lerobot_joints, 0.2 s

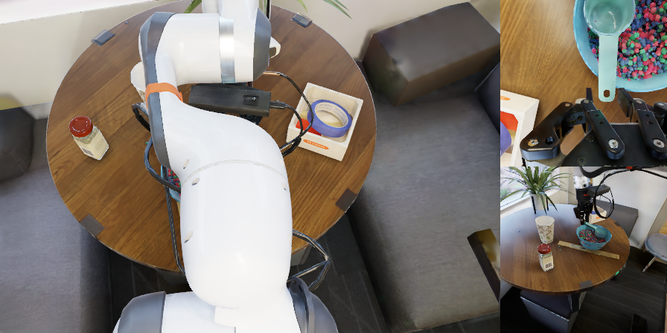R joints -10 39 14 -65 -8 93 8, 695 -10 74, -17 1 -99, 11 99 -1, 40. Camera 238 -47 791, 46 0 -89, 1 -100 0
{"j1.pos": -9.7, "j2.pos": 38.7, "j3.pos": 13.8, "j4.pos": -64.9, "j5.pos": -8.3, "j6.pos": 93.3, "j7.pos": 7.7, "grip.pos": 45}

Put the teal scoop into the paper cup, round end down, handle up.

{"j1.pos": -9.9, "j2.pos": 38.5, "j3.pos": 14.0, "j4.pos": -65.6, "j5.pos": -7.9, "j6.pos": 93.3, "j7.pos": 7.7, "grip.pos": 45}
